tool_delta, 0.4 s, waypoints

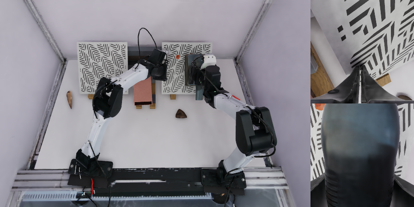R 225 754 637, -11 30 95, 99 3 11, 66. L 59 839 674, 44 74 52, 89 -29 -34, 0. Camera 928, 0 86 52, 100 0 0

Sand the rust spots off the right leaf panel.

R565485493488523505459 L478485514506494500500
